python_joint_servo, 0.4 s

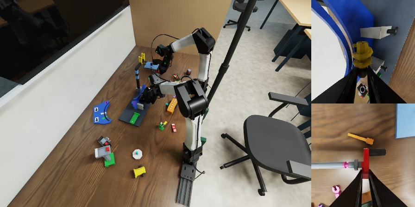R joints -21 101 64 -39 -4 -16, 343 -363 56, 25 -2 -97, -6 -100 0, 14. L joints -45 109 70 -19 -30 59, 380 -13 88, 68 2 -73, -73 11 -68, 21. Camera 117 508 782, 19 -59 -79, -95 -31 0
right.servo_j([-0.360, 1.757, 1.109, -0.675, -0.076, -0.286])
right.gripper.move(0.014)
left.servo_j([-0.793, 1.903, 1.226, -0.334, -0.516, 1.031])
left.gripper.move(0.021)

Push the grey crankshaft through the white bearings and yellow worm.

right.servo_j([-0.360, 1.756, 1.108, -0.673, -0.076, -0.286])
right.gripper.move(0.000)
left.servo_j([-0.799, 1.935, 1.208, -0.290, -0.534, 1.024])
left.gripper.move(0.009)
